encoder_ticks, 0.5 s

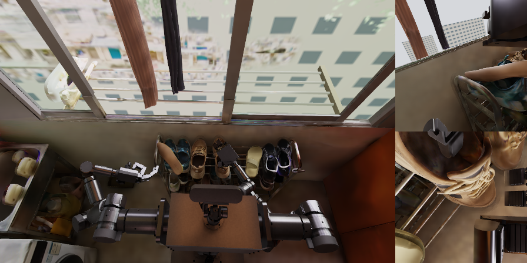R joints -106 111 -131 96 -1 2 131, 485 -75 121, 38 5 -93, -92 -10 -38, 73, tips -59 -51 146, -79 -134 144, -56 -154 142, -5 -90 65. L joints -81 -47 -128 90 -113 -124 -12, 364 428 184, 92 2 -38, 3 -100 3, 129, tips -62 47 147, -95 192 126, -73 218 119, -11 105 32. Camera -141 36 1354, 54 4 -84, 4 -100 -2
841,3308,555,3137,2032,2067,3541,73,-59,-51,146,-79,-134,144,-56,-154,142,-5,-90,65,1124,1516,590,3069,758,637,1910,129,-62,47,147,-95,192,126,-73,218,119,-11,105,32

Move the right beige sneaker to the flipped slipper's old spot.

862,3298,564,3088,2048,2108,3546,34,-60,-74,131,-63,-103,127,-39,-120,126,-5,-90,64,1124,1516,590,3069,758,637,1910,129,-62,47,147,-95,192,126,-74,219,119,-11,105,32
